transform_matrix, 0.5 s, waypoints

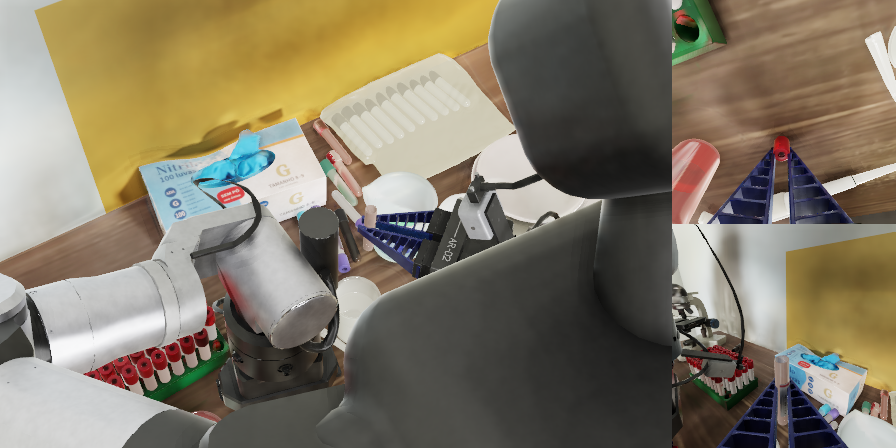R 351 -21 173, 74 67 0, 67 -74 0, 11. L 257 127 23, 0 0 -100, -18 -98 0, 14. Camera -130 260 977, 51 -26 -82, -45 -89 0
right matrix: -0.002 0.670 0.742 0.351 -0.001 -0.742 0.670 -0.021 1.000 0.001 0.002 0.173; gripper: 0.011
left matrix: 0.984 -0.176 -0.002 0.257 -0.176 -0.984 0.001 0.127 -0.002 -0.001 -1.000 0.023; gripper: 0.014

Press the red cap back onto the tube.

right matrix: -0.002 0.670 0.743 0.351 -0.001 -0.743 0.670 -0.021 1.000 0.000 0.002 0.173; gripper: 0.000
left matrix: 0.984 -0.179 0.001 0.265 -0.179 -0.984 -0.004 0.114 0.002 0.004 -1.000 0.186; gripper: 0.000
